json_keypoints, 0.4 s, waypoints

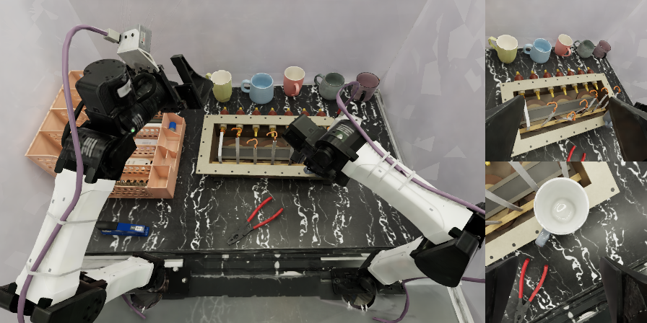R 261 -163 224, 55 -34 -77, -53 -85 -1, 91. L 333 156 451, 90 -41 -14, -33 -86 38, 91. Camera -94 31 847, 51 2 -86, 1 -100 -2
{"right": {"points": [195.5, -122.7, 316.1, 290.8, -115.7, 224.7, 232.0, -210.1, 223.8]}, "left": {"points": [225.2, 204.8, 467.2, 314.8, 107.7, 471.8, 352.0, 203.6, 429.6]}}

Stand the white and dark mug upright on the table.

{"right": {"points": [243.0, -149.1, 248.1, 336.1, -143.1, 154.3, 276.3, -236.8, 154.9]}, "left": {"points": [225.2, 204.8, 467.2, 314.8, 107.7, 471.9, 352.0, 203.6, 429.7]}}
